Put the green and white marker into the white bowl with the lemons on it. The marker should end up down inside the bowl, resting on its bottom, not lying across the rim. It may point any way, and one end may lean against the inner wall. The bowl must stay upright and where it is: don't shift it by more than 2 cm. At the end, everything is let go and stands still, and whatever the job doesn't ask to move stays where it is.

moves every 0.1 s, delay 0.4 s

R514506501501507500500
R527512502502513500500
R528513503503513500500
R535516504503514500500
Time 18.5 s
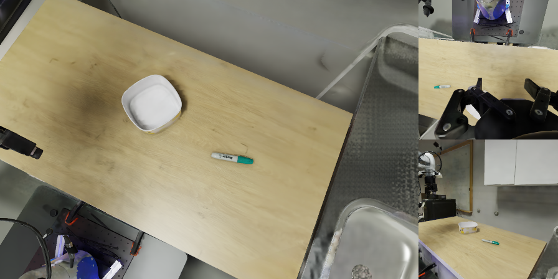C575 R405642280516597483408521534085e381573172

R539518505503515500500
R544520505503516499500
R535516504503512499500
R536516504502513498500
R538516504503514498500
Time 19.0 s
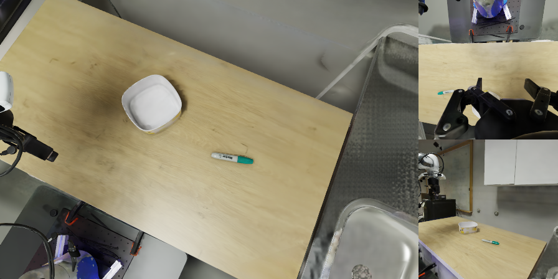C575 R411645280513598483412519543085e381572174

R544518504503515498500
R535515503502512498500
R537516503502512499500
R538517505502513498500
R544519505503515498500
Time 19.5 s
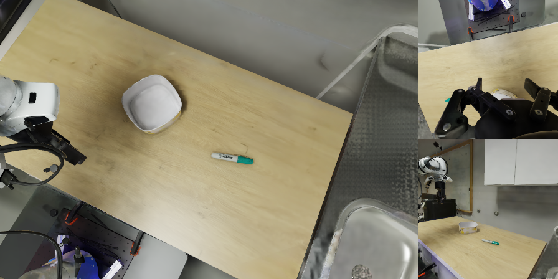C575 R426652282509598484421517559085e382571179

R536515504502512498500
R537516503502513499500
R539517504502513499500
R544518505503515498500
R536514504502512498500
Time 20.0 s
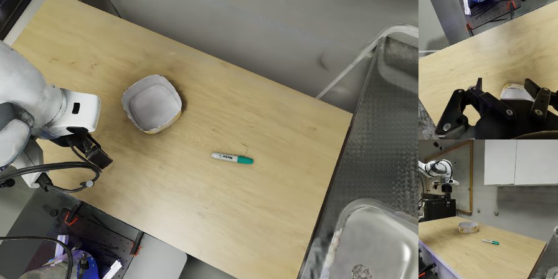C575 R439658282507599486432515571085e384569184

R538514505501512499500
R540514506501513499500
R546515508502515499500
R538512507502512499500
R540514507501513499500
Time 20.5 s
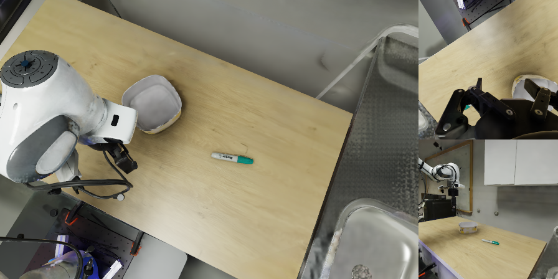C575 R451664283505599488442513581085e388567190

R542515507501514499500
R547516508502515498500
R539513507501512498500
R540514507501512499500
R542515507501513499500
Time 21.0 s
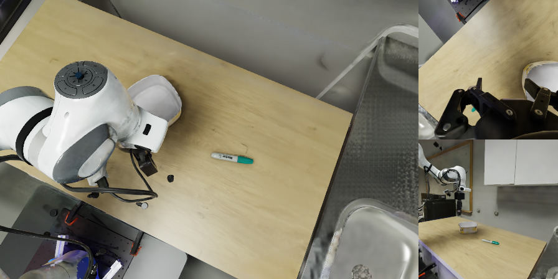C575 R463670284503599490455510589085e394566197

R548516508502515499500
R539513506501512499500
R540514507501513499500
R541515508502514500500
R546517509503516500500
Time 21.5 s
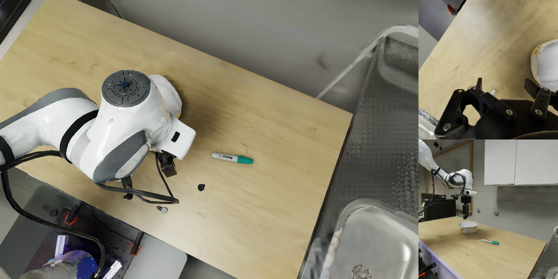C575 R477677285501600493471508595085e402567205

R538514508502513500500
R539515509503513500500
R541516510503514500500
R545517511504516500500
R537514509503513501500
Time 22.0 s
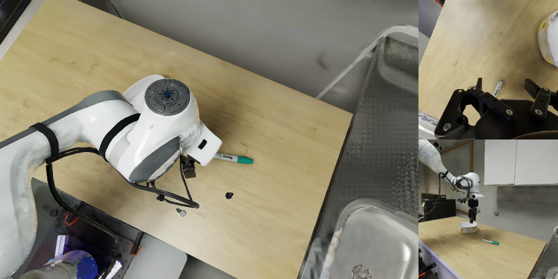C575 R491683285501600494486506599085e411569212

R538517509503513501500
R539518509503514501500
R539519510503514500500
R536517509503513500500
R530518508502509500500
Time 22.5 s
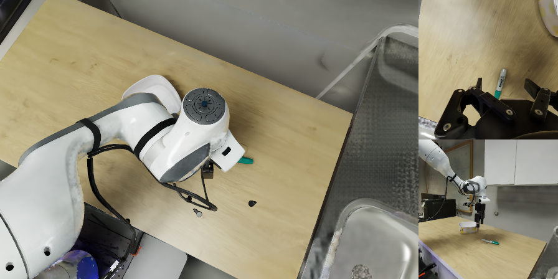C575 R504689286500600497501503600085e420572219

R524516508501506500500
R519515507501504500500
R516512507
R513510506
R512508505
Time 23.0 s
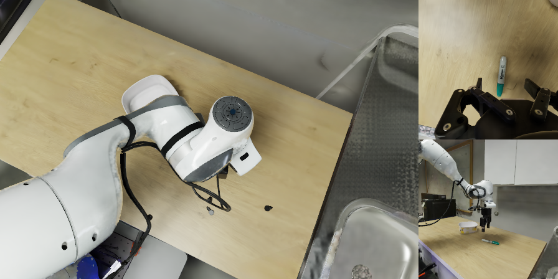C575 R515695287500600499514501599085e428577224

R512507504
R511507504
R511507504
R509505504
R508503504
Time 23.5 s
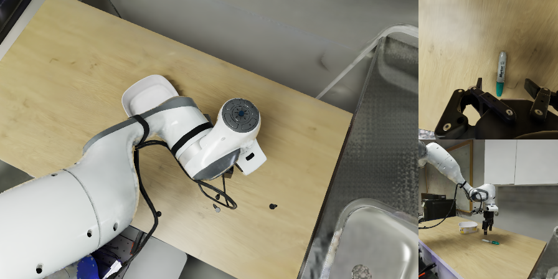C575 R519700288500600499515501599085e432579227

R507501504
R506499503
R505499503
R505499503
R504499502
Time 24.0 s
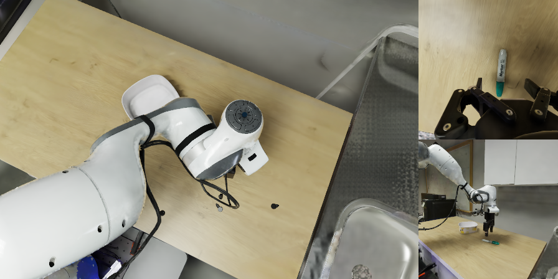C575 R520702288500600499516501599085e434581228

R503500502
R502501501
hold
hold
hold
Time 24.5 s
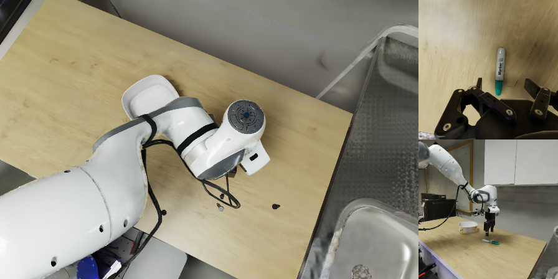C575 R521702289500600500517500599085e434581228

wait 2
R500513500
R501526499
R501534499
R500537498
R499530498
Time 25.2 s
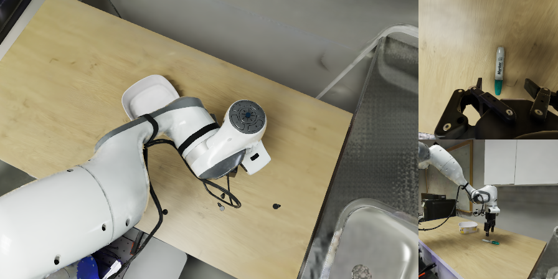C575 R522702289500600500517500598085e434582228

R498522499
R498512499
R498506499
R497502499500500500460
R497500499500500500460
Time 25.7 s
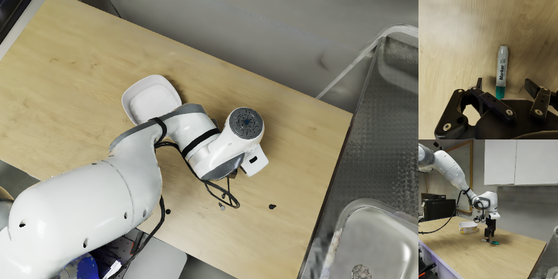C575 R523713289500600500517500598085e438585232

R497500499500500500460
R497500499500500500460
R497500499500500500460
R497500499500500500460
R497500499500500500460
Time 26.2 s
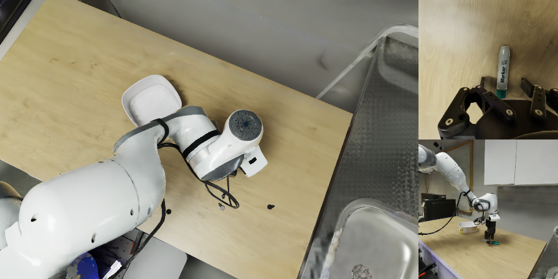C575 R523716289500600500517500598068e439587232

R497500499500500500464
R497500499500500500472
R498499499500500500480
R498499499500500500480
R498499499500500500480
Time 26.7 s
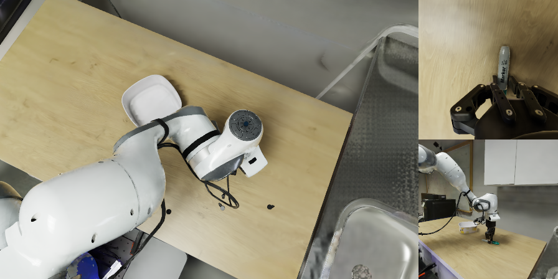C575 R523716289500600500517500598024e439587232

R498499499
R498499499
R498499500
hold
R499479500
R499458501
R499436500
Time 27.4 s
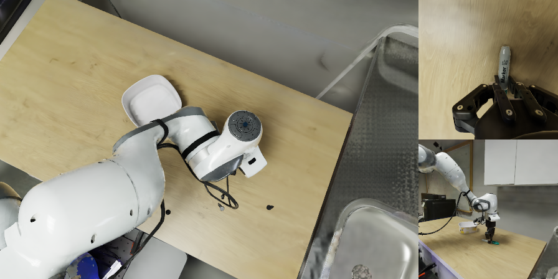C575 R522716289500600500517500598021e439586232

R498421499
R499437498
R500460497
R501484497
R502499497
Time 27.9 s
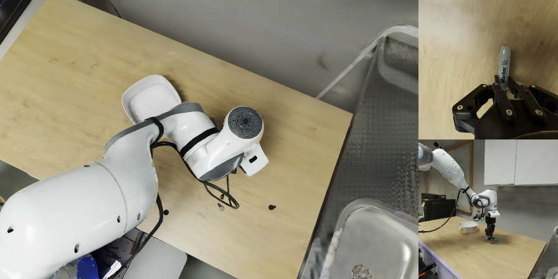C575 R522707290501600501517499599021e436583230

R503503497497500501490
R504503498
R505501499
R506500500
R506499501
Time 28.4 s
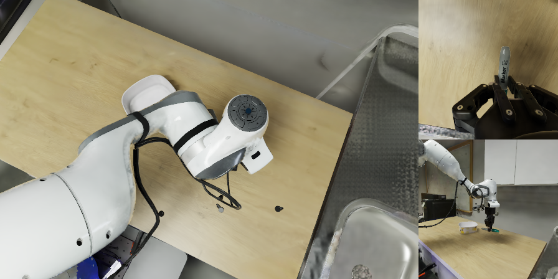C575 R521693290501600502517498598021e431578225

R504499501
R503499501
hold
hold
hold
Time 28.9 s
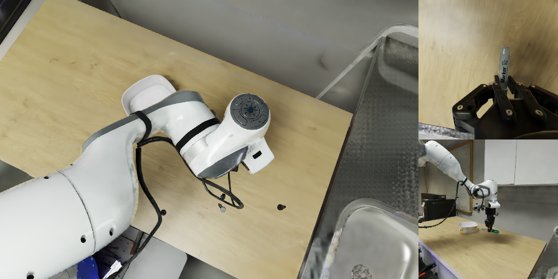C575 R522694289500600500517500599021e432579226

hold
hold
R487495508
R475490516
R476490515
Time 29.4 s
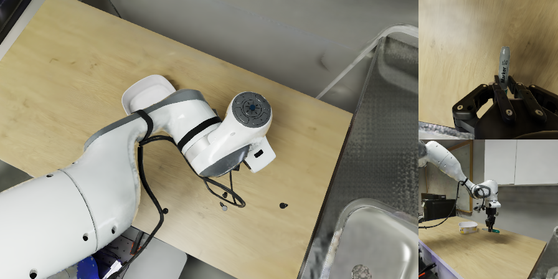C575 R522694289500600500517500599021e432579227

R469486517
R465483517
R460482517
R455482518
R452483519
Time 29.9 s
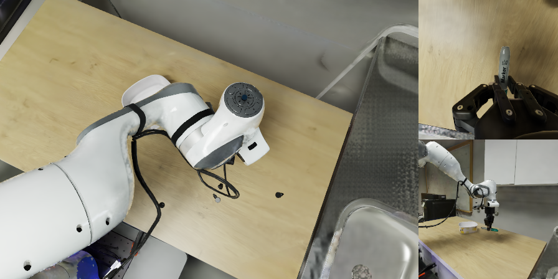C575 R519693293500600499517501598021e431579227

R453485517
R453487517
R453489517
R454490517
R454492518
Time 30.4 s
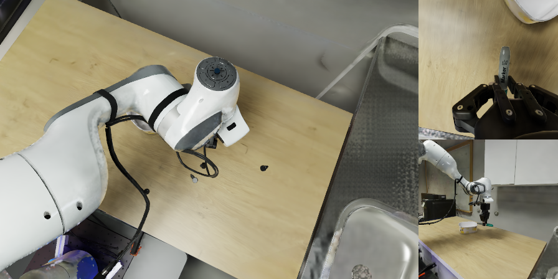C575 R506688304500600499517501598021e425577227

R454494518
R455495517
R455496517
R455497518
R456497517
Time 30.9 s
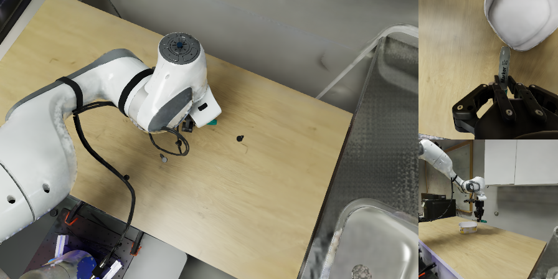C575 R491685314500600499517501598021e420575227

R456498518
R456499518
R458500518
R461511516
R466522515
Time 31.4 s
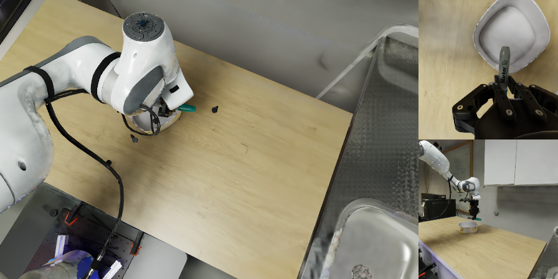C575 R475684324500600499517501599021e417574229

R472528513
R483539510
R491546506
R497548503
R499536501
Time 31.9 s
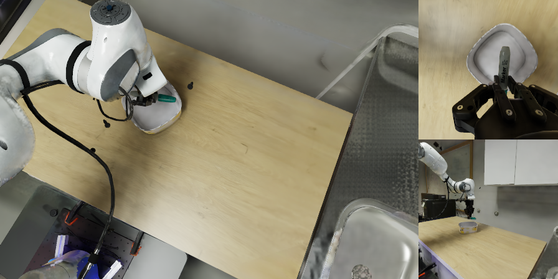C575 R461686331500600498517502598021e414575231

R499531501
R499524501503499500490
R499522501503499500490
R500520500503499500490
R500518500503499500490
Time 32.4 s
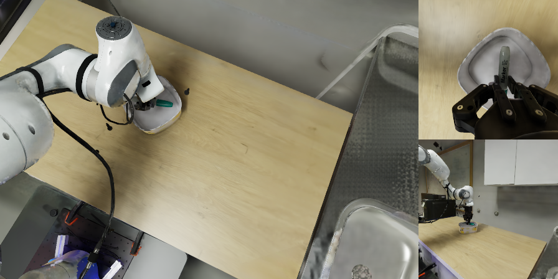C575 R457701333499600497517503598021e417579238

R500514500503499499490
R500512499
R500511499
R500511499
R500511499
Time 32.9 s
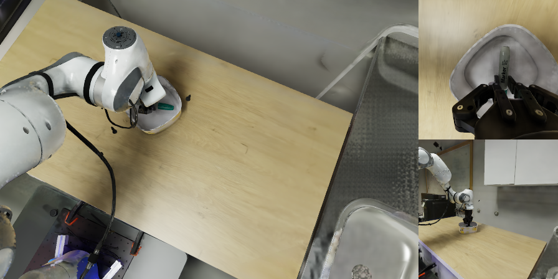C575 R457709333499600497517503598021e418581241

R500509499
R500507499
R500504499
R500502499
hold
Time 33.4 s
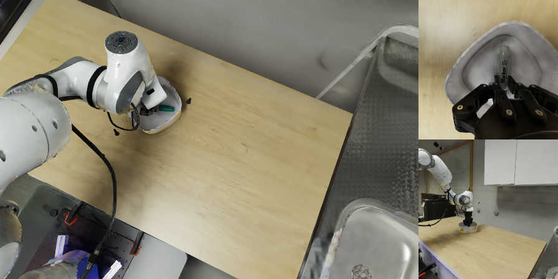C575 R457712333499600498517502599021e419582242

hold
hold
R499500498501500500518
R500498498501500500518
R500498497500500500518
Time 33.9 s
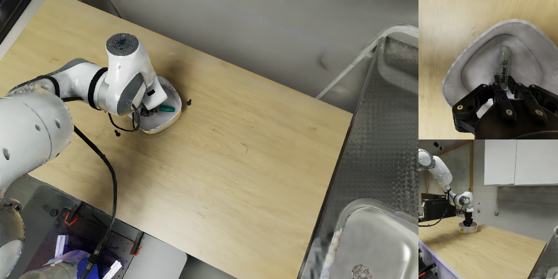C575 R457714334500600498516502599021e419583243

R500498498500500500510
R500497498
R500497499
R500498499
hold
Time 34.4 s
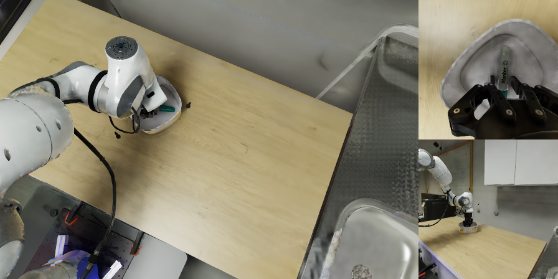C575 R457714334500600500516500599038e419582242

hold
hold
hold
hold
R499478501500500501522
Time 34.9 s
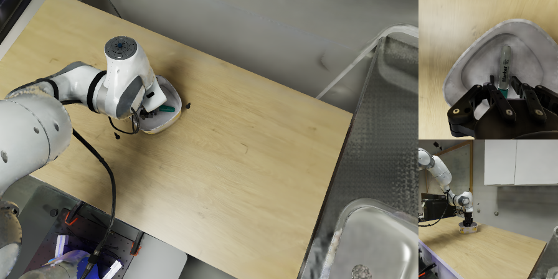C575 R457714333500600500517500599039e419582242

R499455501500500501522
R499432500500500501540
R498417500500500501535
R497436500500500502527
R495462500500500502519
R494487501499499503510
R495502502499499503500
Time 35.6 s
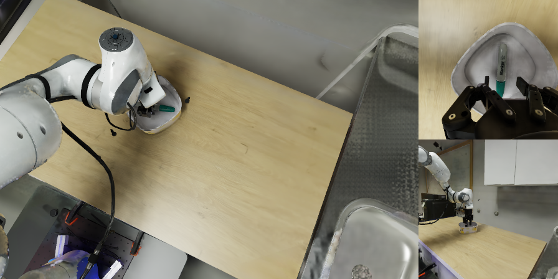C575 R458703333501600500517500599062e417579238

R495506503499499504500
R496505503499499503500
R497504504499499503500
R499501504
R500499505
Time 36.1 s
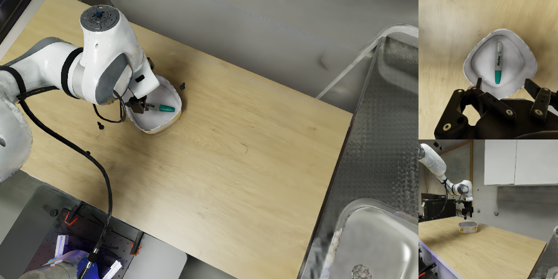C575 R458689332503600501517499599085e413574231

R501498504
R501498503
hold
hold
hold
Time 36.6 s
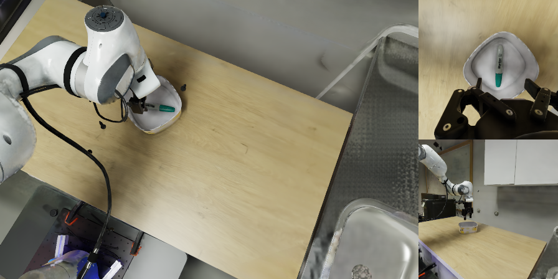C575 R457691333500600500516500599085e414575232

hold
hold
hold
hold
hold
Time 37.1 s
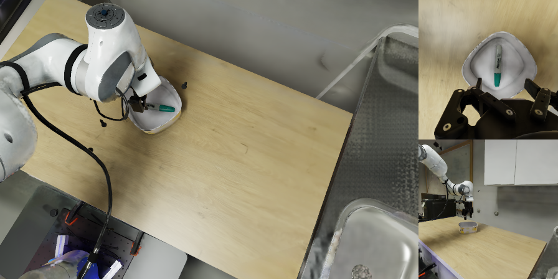C575 R457690333500600500516500599085e414575233

hold
hold
hold
hold
hold
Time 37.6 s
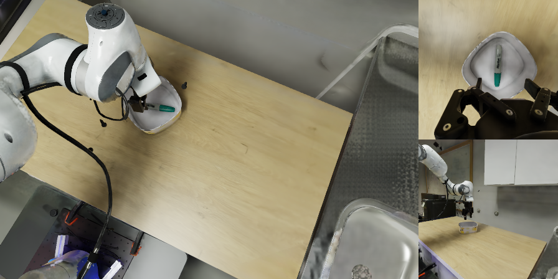C575 R457690333500600500516500599085e414575233

hold
hold
hold
hold
hold
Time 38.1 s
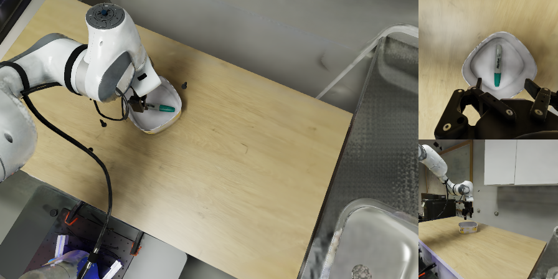C575 R457690333500600500516500599085e414575233

done
